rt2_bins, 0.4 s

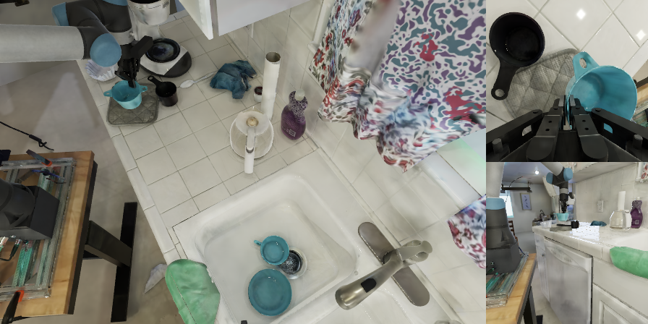R 388 378 133, -7 -21 -97, -35 -91 22, 4. Camera 703 -387 948, 4 46 -88, 100 -8 1

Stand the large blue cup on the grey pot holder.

0 120 142 90 128 128 129 255
